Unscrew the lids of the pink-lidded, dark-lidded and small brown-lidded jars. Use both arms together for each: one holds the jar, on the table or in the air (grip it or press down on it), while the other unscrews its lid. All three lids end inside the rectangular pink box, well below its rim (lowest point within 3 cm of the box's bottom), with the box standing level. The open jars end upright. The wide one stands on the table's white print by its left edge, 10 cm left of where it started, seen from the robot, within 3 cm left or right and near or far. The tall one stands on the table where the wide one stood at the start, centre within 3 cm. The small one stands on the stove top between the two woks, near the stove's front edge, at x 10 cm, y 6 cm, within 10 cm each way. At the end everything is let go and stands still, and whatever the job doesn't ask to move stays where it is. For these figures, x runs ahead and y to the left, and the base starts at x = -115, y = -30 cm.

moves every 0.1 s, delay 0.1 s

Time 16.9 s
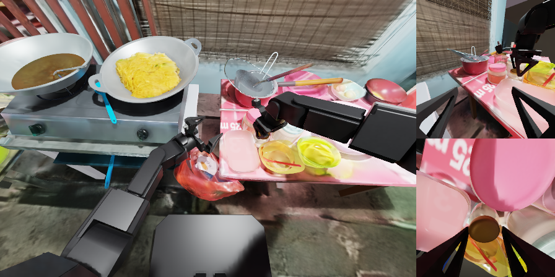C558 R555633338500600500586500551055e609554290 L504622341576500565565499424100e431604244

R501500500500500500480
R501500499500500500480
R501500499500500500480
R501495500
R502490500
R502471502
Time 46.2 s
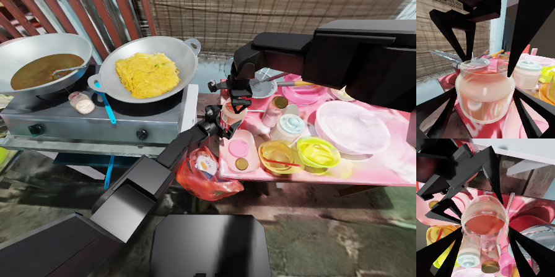C558 R524614358500600500488500599079e574530315 L523623357576500565565500424100e443599266

R499499501 L499503500
L499503500
L494502496
L490501491
R500505503 L476497480
R499511506 L462499469
R499526508 L455488467
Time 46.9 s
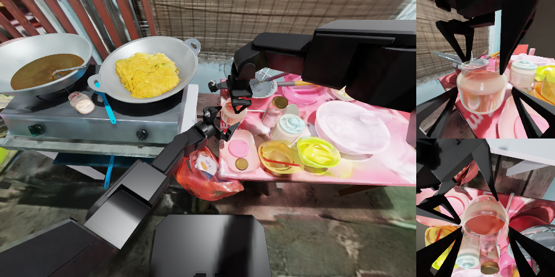C558 R525614359499600501488499599079e573531315 L519622352576500564564500424100e438600261

R495538507 L458475470
R497539502 L471451479503500498500
R500533500 L479441484503500498500
R502517502 L487448490504500498500
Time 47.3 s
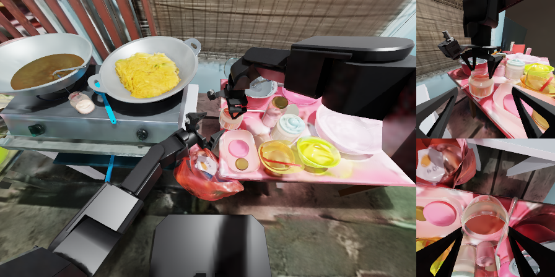C558 R524627361499600501487499599079e565537315 L505614341576503565565498424100e425601247

R501508502 L491462492503500498500
R499503501 L495483496
R497502499 L495496498
R497502498499499500520 L495501499
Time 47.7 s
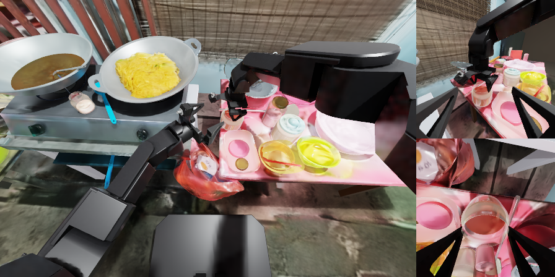C558 R525631362499600501489499599079e562538315 L503602339576500565565500424100e422601244

R496501498499499500520 L495501499
R497501499500500499517 L495501499
R497501499 L496500500
R497501498 L497500500
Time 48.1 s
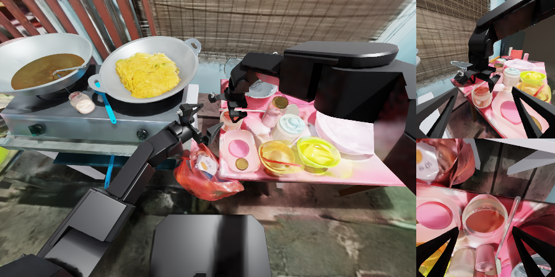C558 R525631362500600501488499599097e562539315 L502602338576500565565500424100e422601244

R498502498
R499501498
R500494500
R500486501
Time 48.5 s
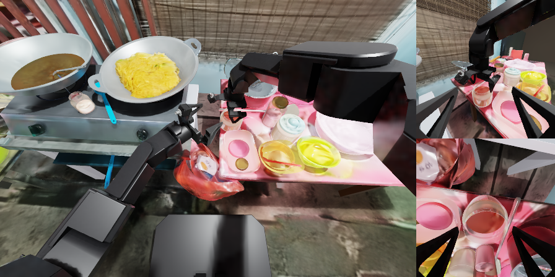C558 R524631362500600500488500599097e562538315 L502602338576500565565499424100e422601244

R505466503
R508449504
R524439511503505501491
R532442510503510501491e553477492
